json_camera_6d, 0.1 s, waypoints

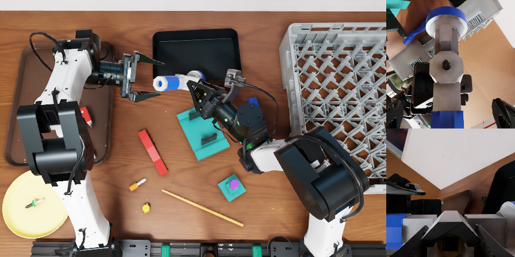R 5 -111 824, -69 -68 26, 47 -16 87, 36. L -89 -127 818, 95 4 32, 13 -96 -26, 72. Camera 898, 0 -34 -94
{"right": {"position": [0.005, -0.111, 0.824], "rotation": [0.545, -0.721, -0.429, 0.475, -0.156, 0.866], "gripper": 0.036}, "left": {"position": [-0.089, -0.127, 0.818], "rotation": [-0.297, -0.288, 0.910, 0.132, -0.957, -0.260], "gripper": 0.072}}

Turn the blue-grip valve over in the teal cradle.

{"right": {"position": [0.004, -0.110, 0.824], "rotation": [0.546, -0.725, -0.419, 0.467, -0.151, 0.871], "gripper": 0.000}, "left": {"position": [-0.088, -0.123, 0.820], "rotation": [-0.291, -0.279, 0.915, 0.130, -0.959, -0.252], "gripper": 0.072}}
